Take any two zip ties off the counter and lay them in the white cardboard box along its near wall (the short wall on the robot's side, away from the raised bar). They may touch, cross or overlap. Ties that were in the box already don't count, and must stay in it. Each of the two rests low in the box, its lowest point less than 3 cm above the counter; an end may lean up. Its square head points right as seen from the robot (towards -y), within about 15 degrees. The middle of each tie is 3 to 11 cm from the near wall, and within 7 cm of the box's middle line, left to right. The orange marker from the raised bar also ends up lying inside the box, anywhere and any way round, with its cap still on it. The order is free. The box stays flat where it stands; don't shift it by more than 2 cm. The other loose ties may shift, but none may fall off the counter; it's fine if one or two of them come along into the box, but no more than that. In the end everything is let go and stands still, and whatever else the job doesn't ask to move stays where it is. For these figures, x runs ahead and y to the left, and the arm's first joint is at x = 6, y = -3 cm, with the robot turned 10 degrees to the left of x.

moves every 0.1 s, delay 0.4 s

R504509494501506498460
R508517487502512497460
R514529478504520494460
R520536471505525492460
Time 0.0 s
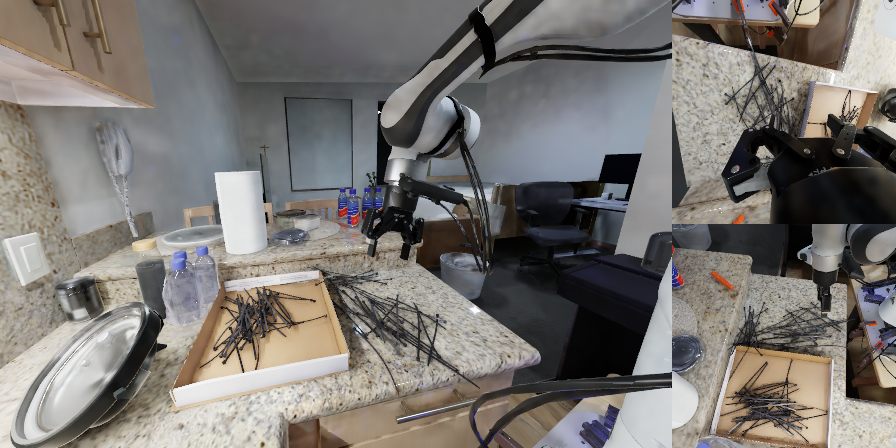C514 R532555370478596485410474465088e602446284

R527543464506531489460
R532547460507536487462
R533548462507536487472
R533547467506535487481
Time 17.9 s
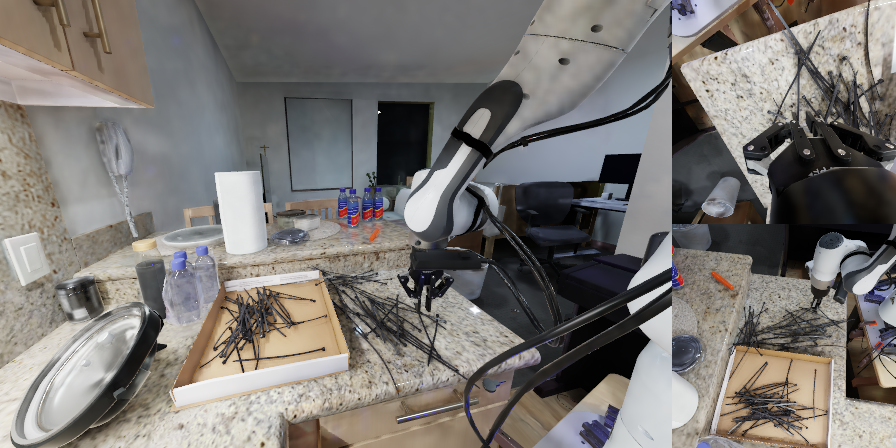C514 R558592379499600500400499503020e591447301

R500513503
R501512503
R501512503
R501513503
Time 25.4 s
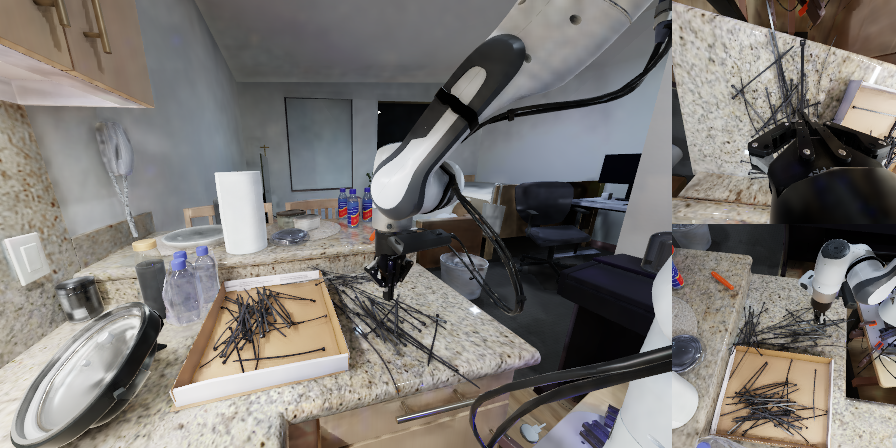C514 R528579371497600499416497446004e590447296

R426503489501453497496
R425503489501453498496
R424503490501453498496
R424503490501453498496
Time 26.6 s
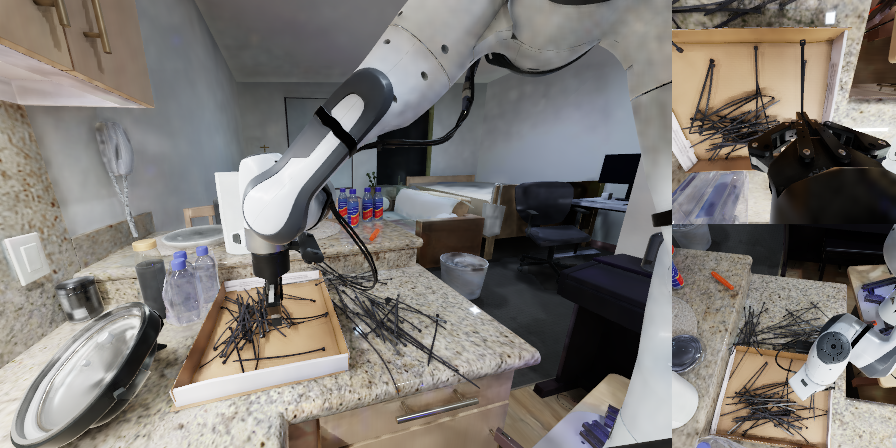C514 R467590357501600498525498403004e561461319

R492510505503499502496
R492505504503499502496
R493501504503499502514
R493499504503499502513
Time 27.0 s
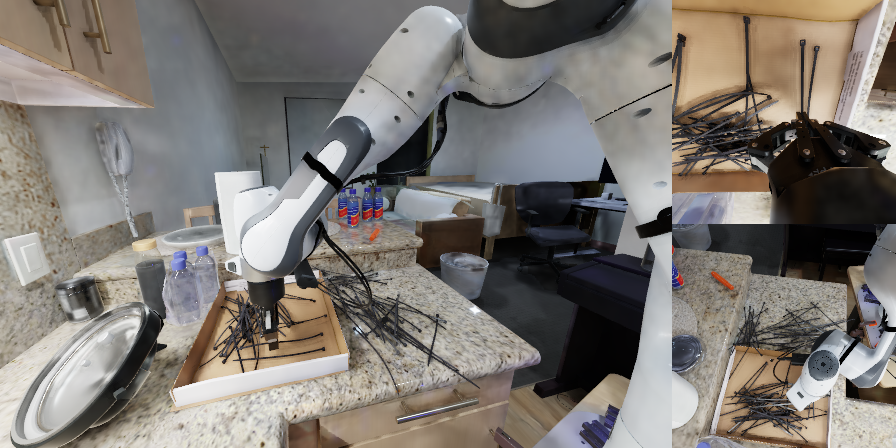C514 R466601357502600497527496404004e556466324

R493498504503499502512
R494498503503499502500
R494499503503499502500
R495499503503499502500
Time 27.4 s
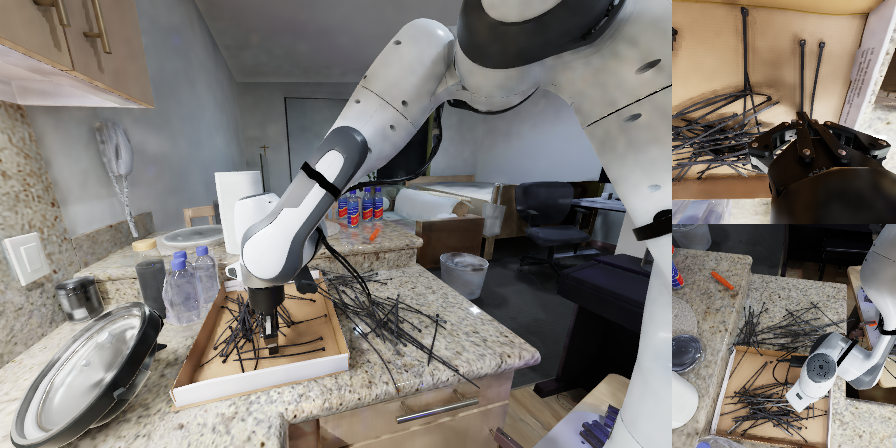C514 R466602357502600497528496404013e555467325

R496499502503500501500
R497499501
hold
hold
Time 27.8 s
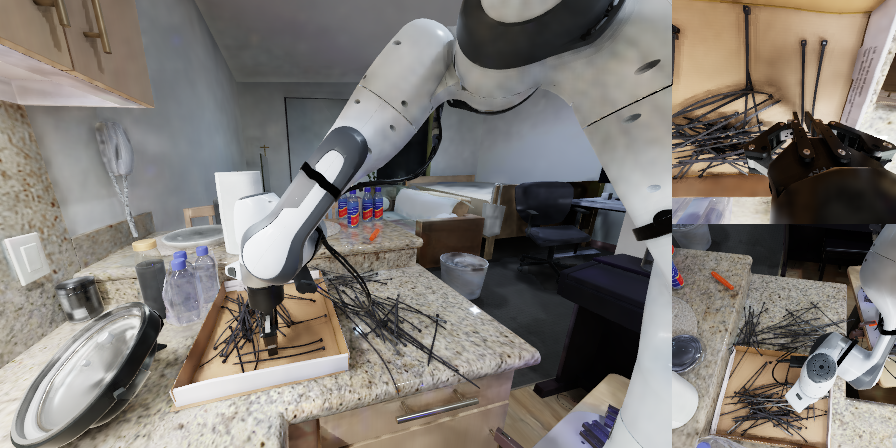C514 R465602358501600498529498404016e555467325

hold
hold
hold
hold
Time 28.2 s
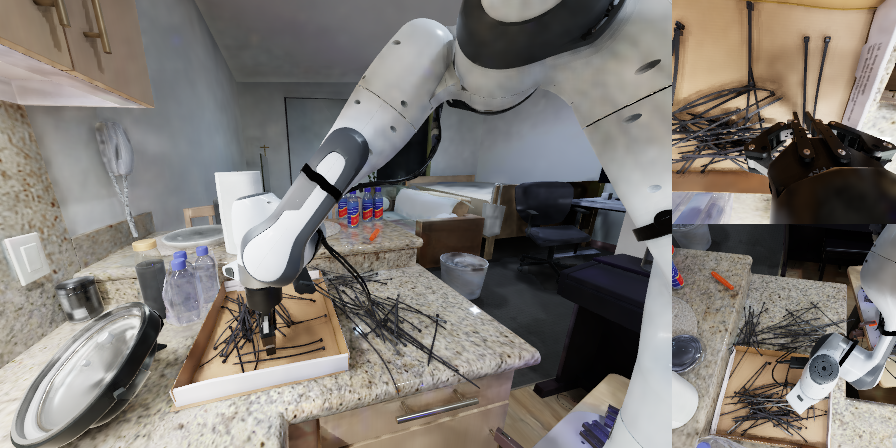C514 R464601358501600500529499404016e555467325

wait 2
R501488500
R501476500
R503458502499504500500
R508443503499507500500
R519435515497517500539
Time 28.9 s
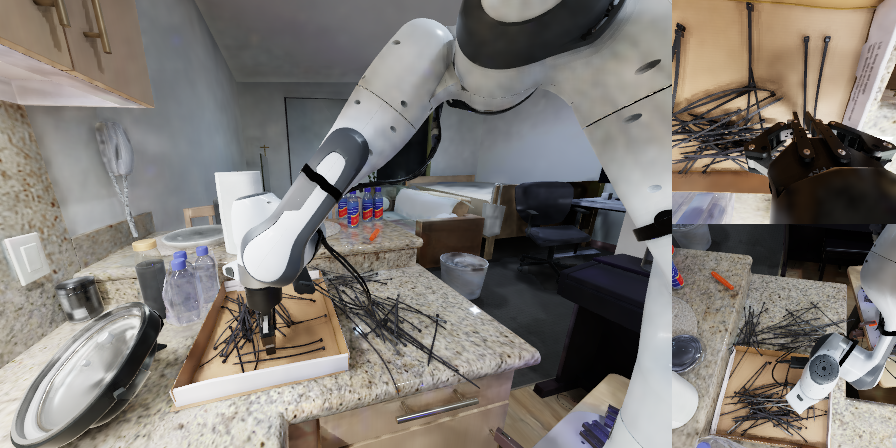C514 R464601358501600500528500404016e555467324

R530433527496525501539
R542446542495532501537
R550460553495535502528
R554472558495536502519
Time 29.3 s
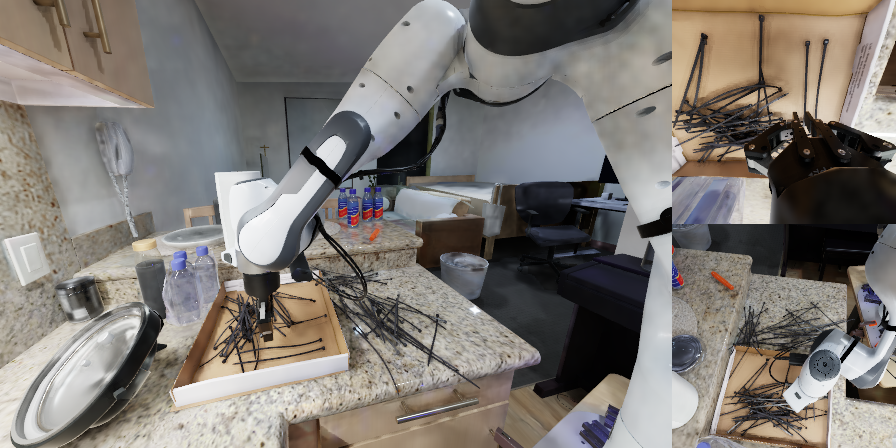C514 R464587363499600502519502402023e560462322

R554479558495537502510
R553481556495537502500
R550480554495537503500
R548477554495537504500
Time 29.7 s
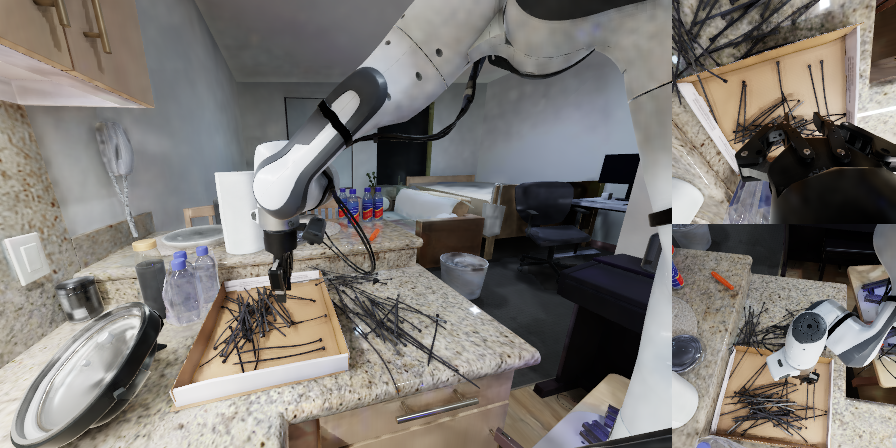C514 R474575380497600501488501401055e567458320

R546476555495537504500
R545476556496536504500
R544477557496536504500
R542478558496536505500
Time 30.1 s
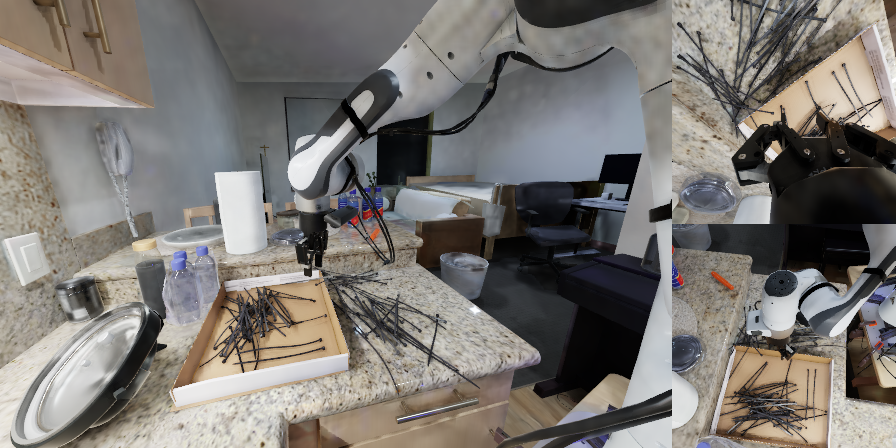C514 R490570401494600503452500412056e572457322

R540480559496537505500
R539482561497537505500
R538483563497537505500
R537485564497536505500
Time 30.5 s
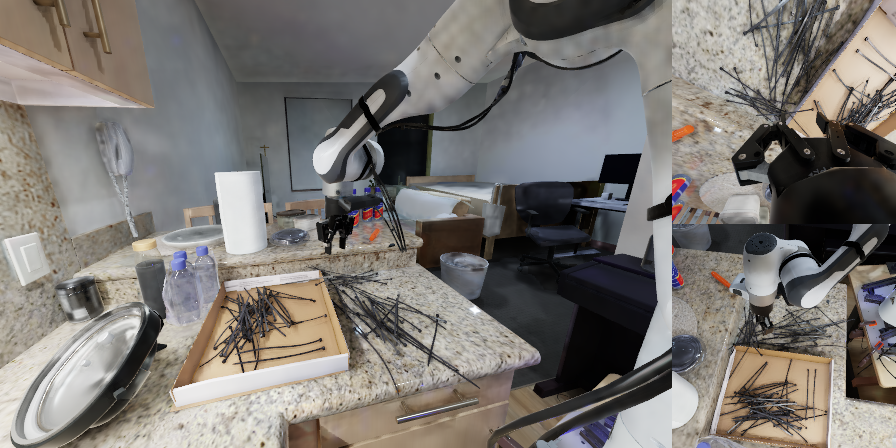C514 R506563421492600506423498436056e575457325

R537486565497536506500
R536493566497536506500
R536499567498535505500
R532508562498532505500
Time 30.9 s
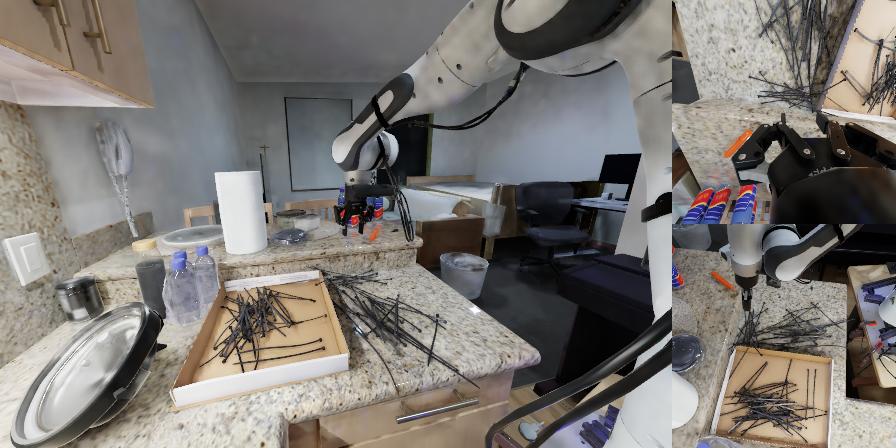C514 R521556441492599512405496470056e577459331

R528514557498530505500
R521518548497525505500
R517518541497522504500
R511515531497514504500
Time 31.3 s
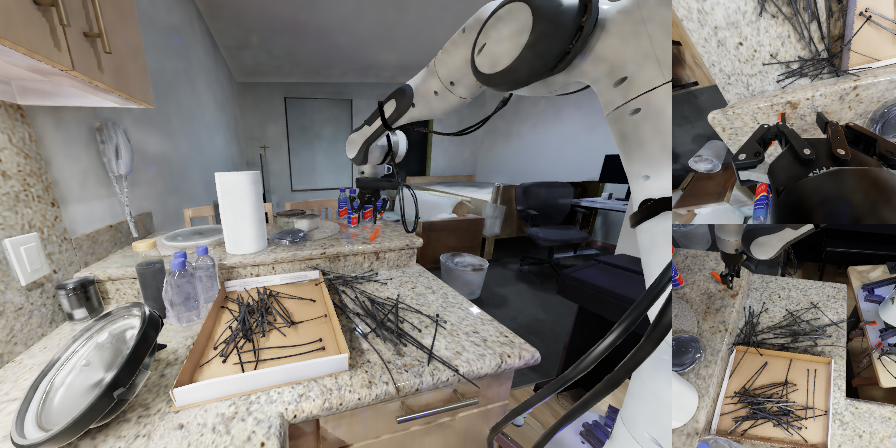C514 R535553461494598517400493506056e577465339

R506511523497508504500
R501507513497504504500
R499503506496502504500
R497501501496501504500
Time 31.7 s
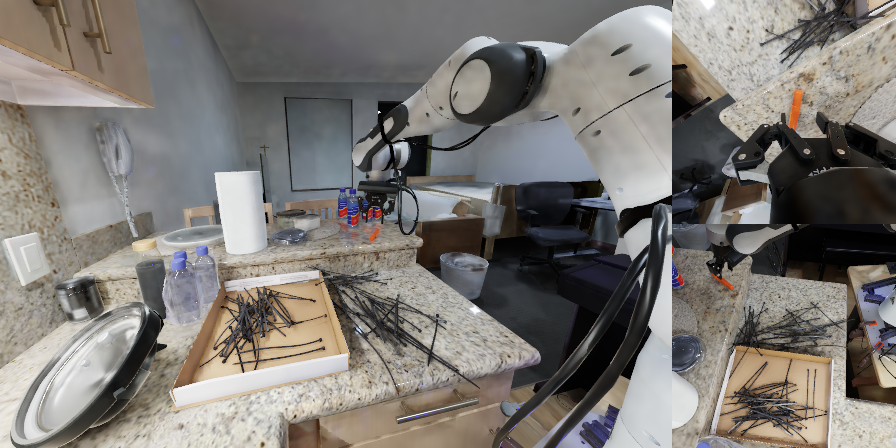C514 R543558475497598519405492529056e576473347

R497501498496501504500
R497502497496500503500
R498503496496500503500
R499502498497500503500
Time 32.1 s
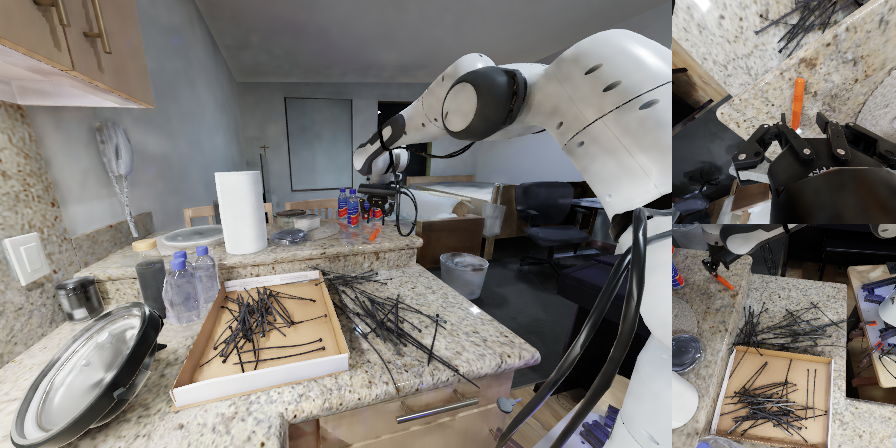C514 R544559479498598520405491531056e575477351

hold
hold
hold
R498500499
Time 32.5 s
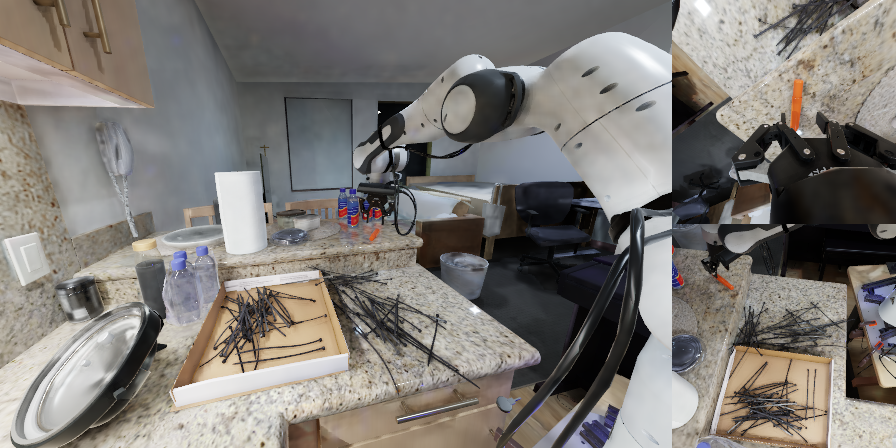C514 R543559478496598518406490533056e575477351

R498500499
hold
hold
hold
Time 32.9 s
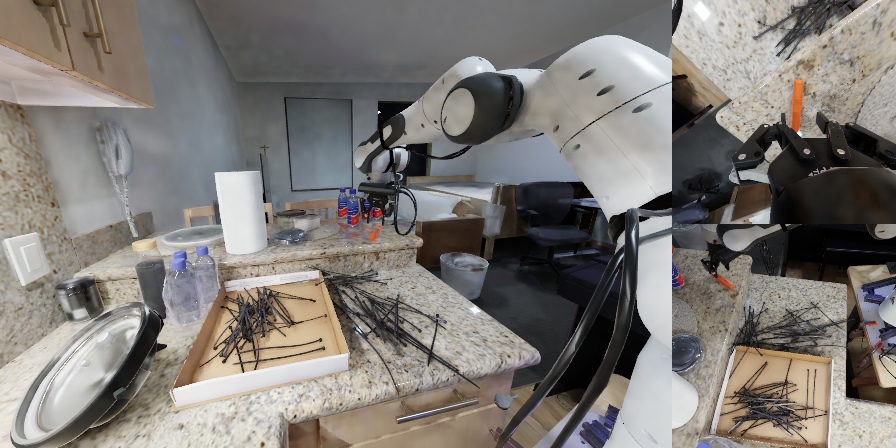C514 R544560478495598517406489533056e576478352

hold
hold
hold
hold
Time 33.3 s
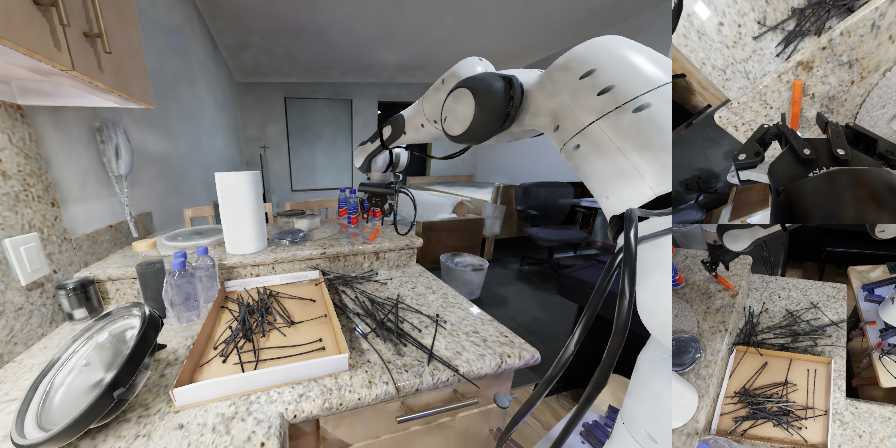C514 R543560478494598517406489532056e576478352

R501509502
R502518505500501500500
R502527507
R502533509500502500500
R500532511
R498528512
R497520511
R496513510
R497508509
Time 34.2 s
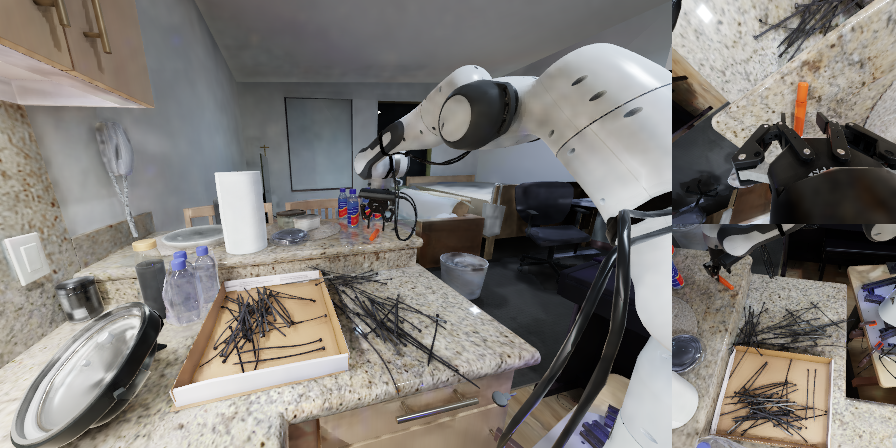C514 R544568478495599514406491533056e575481354

R497505508
R497503507502501501460
R498503506502501501460
R498503506502501501460
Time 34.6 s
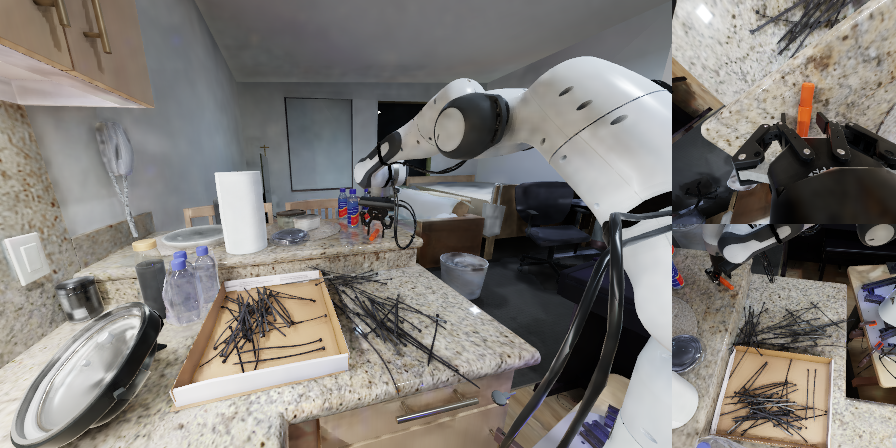C514 R544573479495599514406491533056e575484356

R498505505502501500460
R498505504502501500465
R497505504502501500475
R497505504502501500478
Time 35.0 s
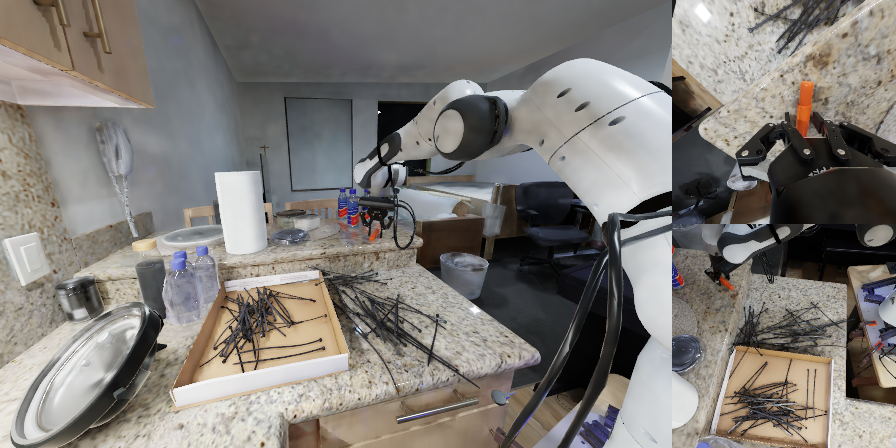C514 R544573480495599515406490533034e575484356

R498505503501501500478
R499505502501501500478
R499505501
R499505501
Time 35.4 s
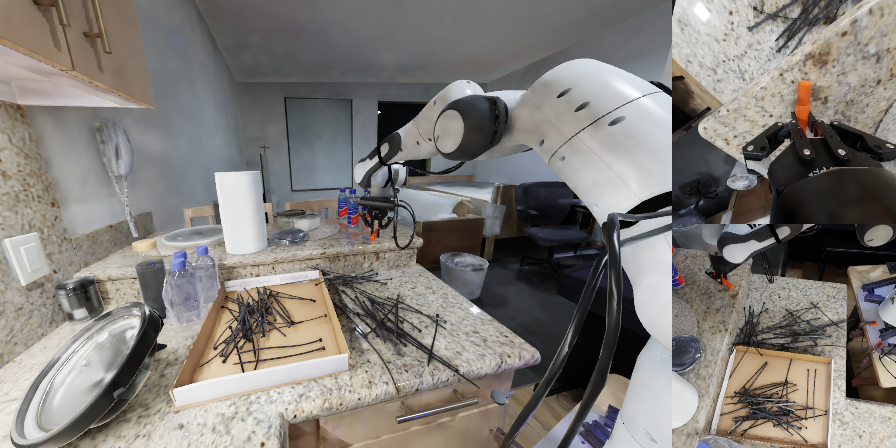C514 R544573481495599515406490533022e575484356

R500505500
R500506500
R499499498
R498492497
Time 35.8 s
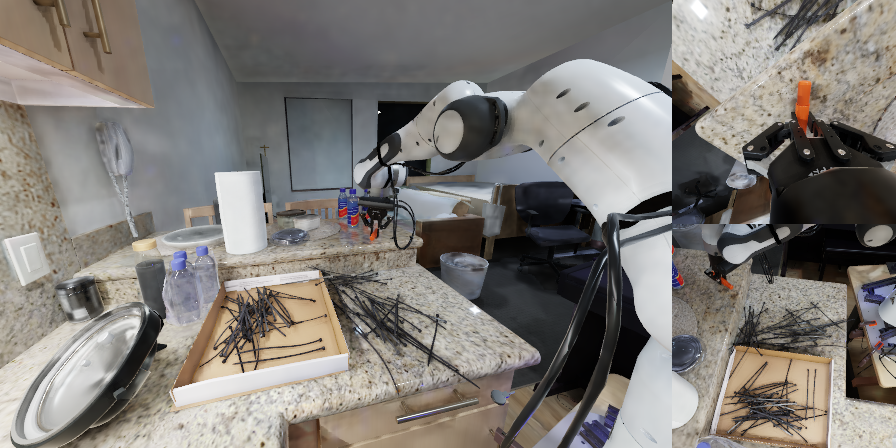C514 R544573481495599516406489533022e575484357

R497482495
R496471493
R496464492
R498459489
R501466488
R503475489
R504484490498502499490
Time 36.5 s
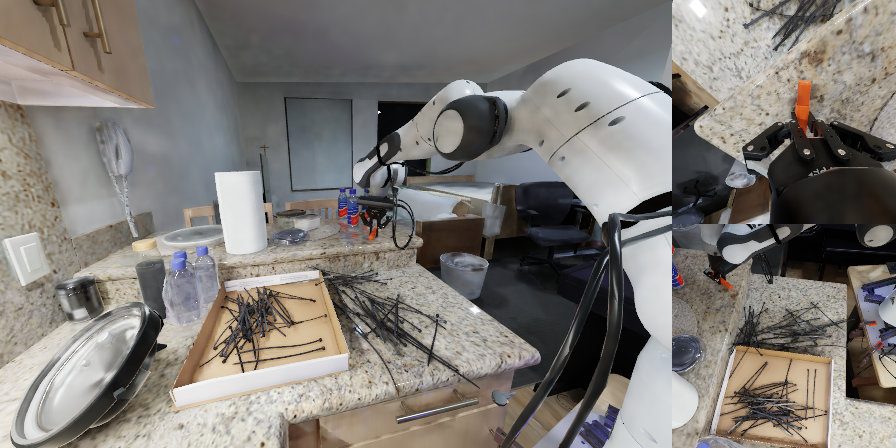C514 R542570482494598517406488532022e575484356

R505489491498502498490
R505490491497502498490
R505490491498502498490
R504490493
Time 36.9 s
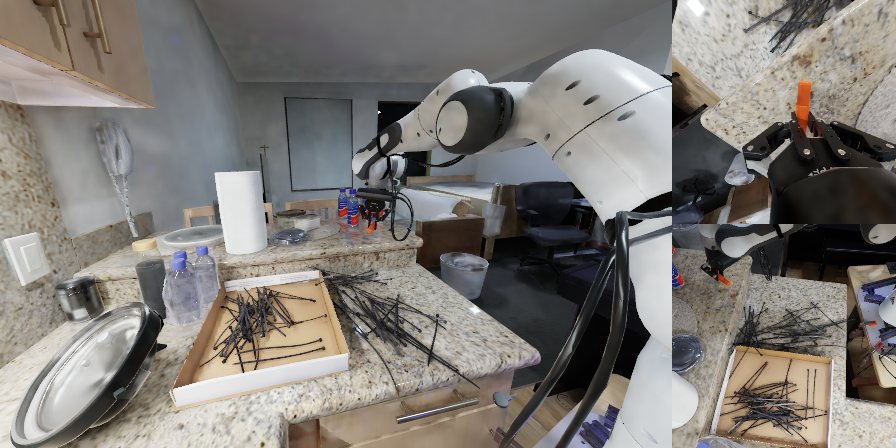C514 R541564481493598518406488532022e575482355

R504491495
R503495496
R503499497
R503502498
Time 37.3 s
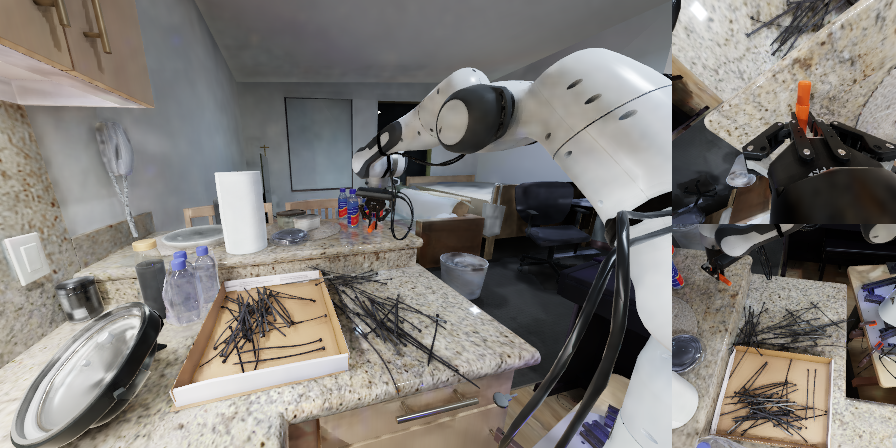C514 R541563480494598516407488534022e575481354

R503504499
R502503499
hold
hold
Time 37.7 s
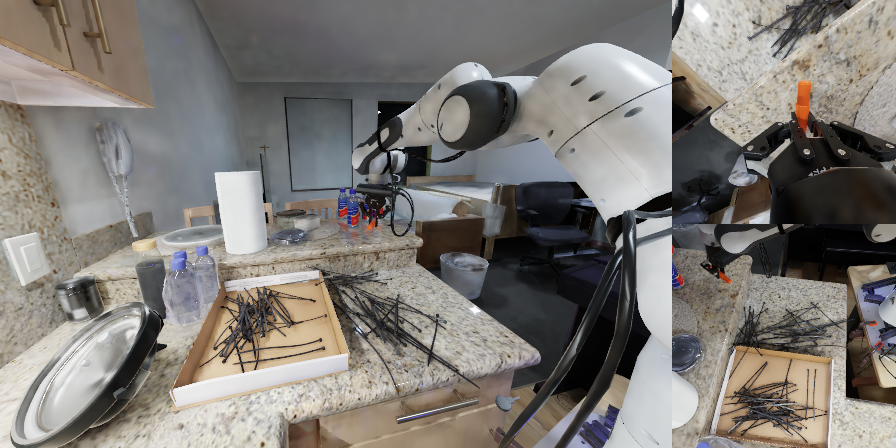C514 R542561479495599516407489534022e575480353

hold
hold
hold
hold
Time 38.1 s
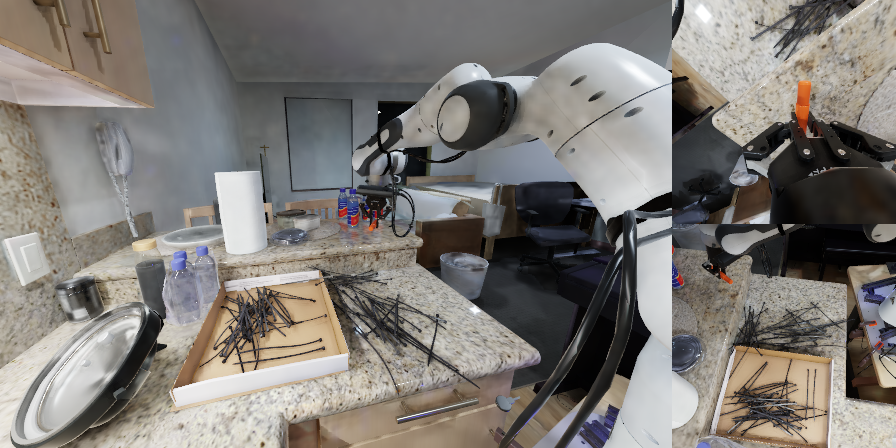C514 R542562478496599516407490534022e575480353

hold
hold
hold
hold
hold
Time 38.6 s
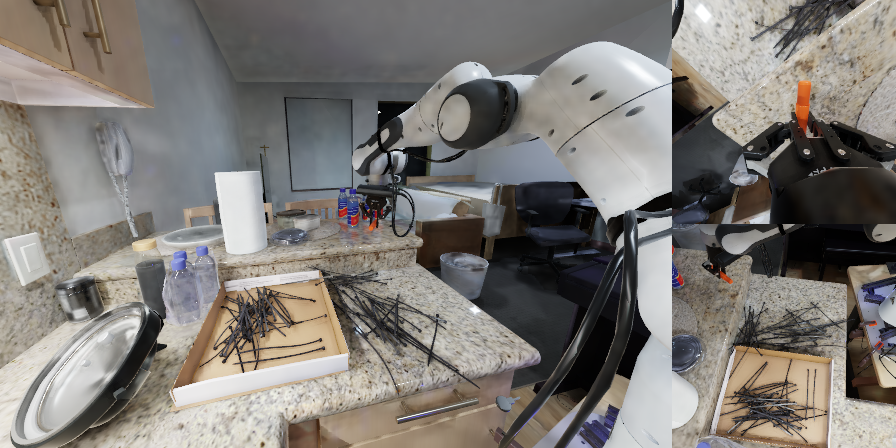C514 R542562478495599516407490534022e575480353

R492500490500496500490
R484500480500492500490
R473500465499486500490
R465499453499481501490
R457498441499476501490
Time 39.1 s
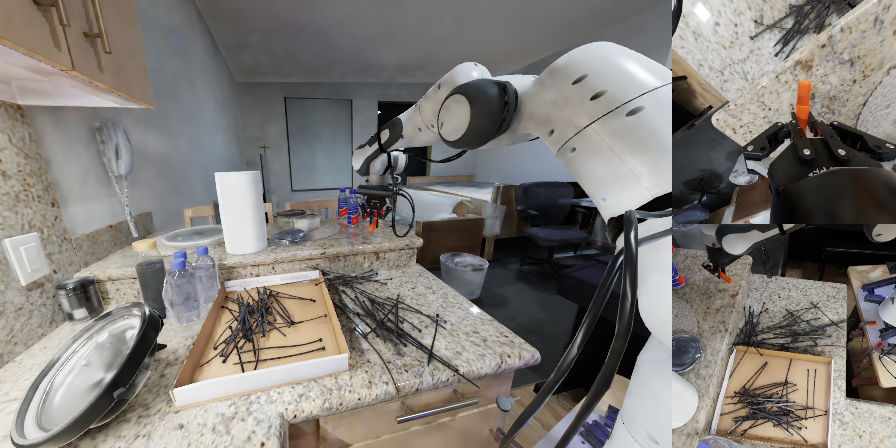C514 R542562479495599517406490534022e574479352

R454497432499473501490
R452497426500471500490
R452497424500470500490
R453499423500469500490
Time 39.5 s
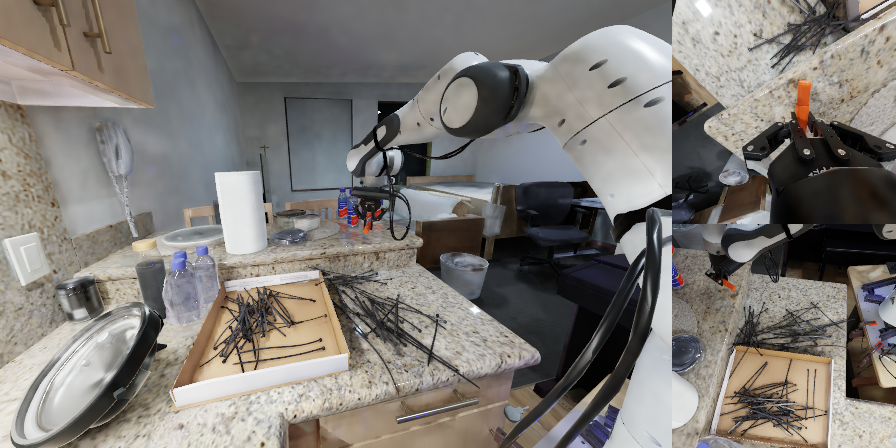C514 R532562469493599516403490521022e573474347

R454500424500469500490
R456505427500469500490
R456510429501469500490
R456517432501470500490
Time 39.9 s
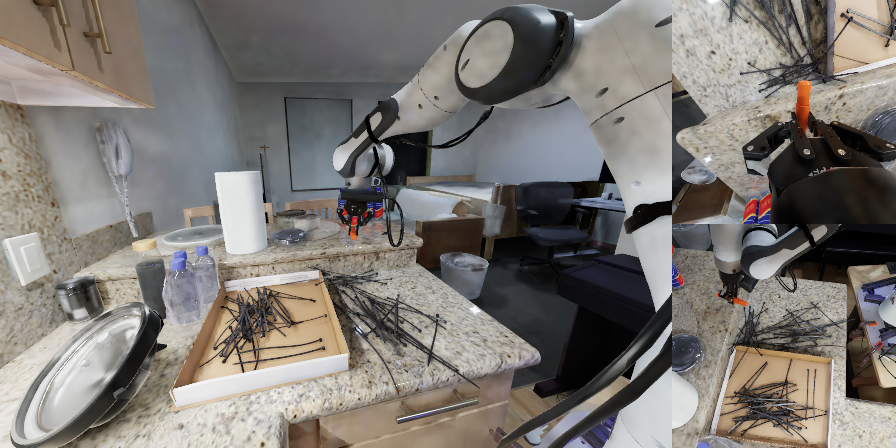C514 R514562448489599512401490494022e572465337

R456522434501470500490
R455524436501470500490
R454525438501470501490
R457530443501470501490
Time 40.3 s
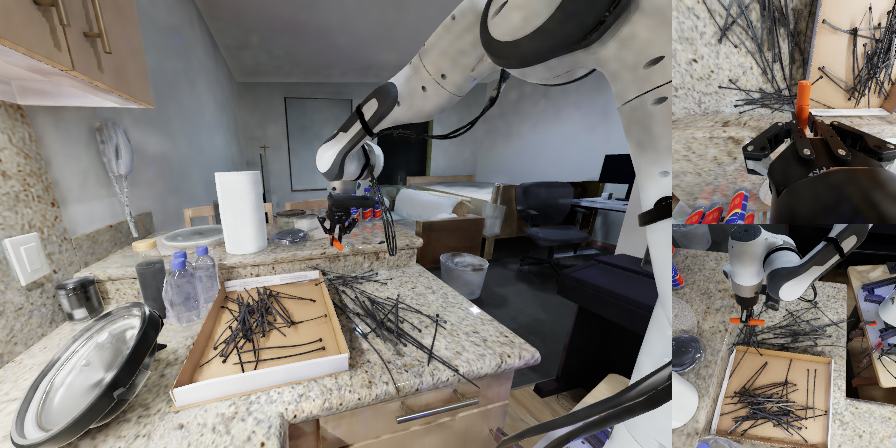C514 R498565425486599508407490465022e572460329

R459536448500471501490
R470545466500479501490
R479554482500487501490
R488555498501493501490
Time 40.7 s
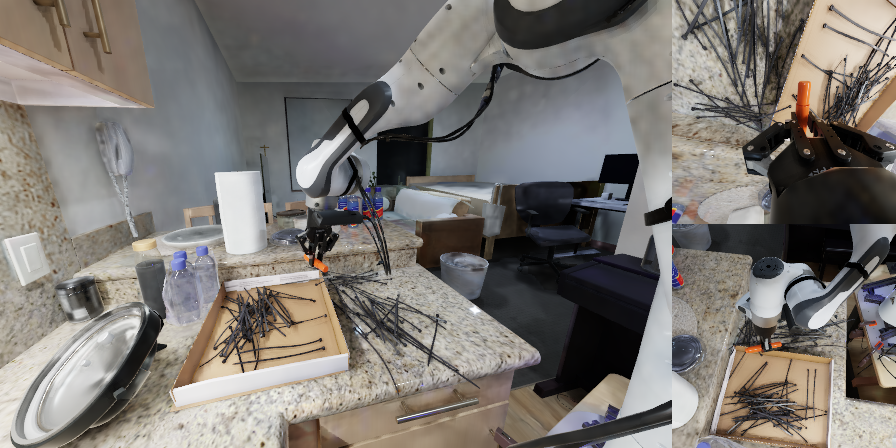C514 R483574403484599504421490440022e569459325

R493551506500496501490
R495539510500497501490
R495527511
R495516511
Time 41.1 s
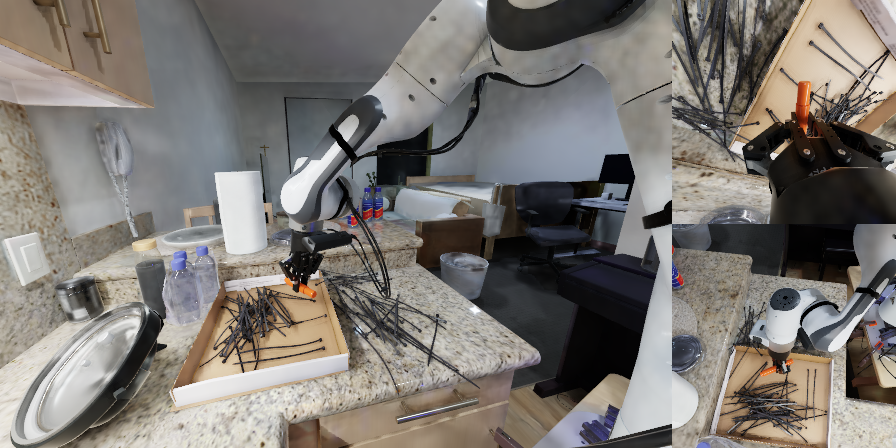C514 R476587392484599501432490428022e565462326

R495509512
R495505512501498500520
R495503512501498500520
R495503512501498500520
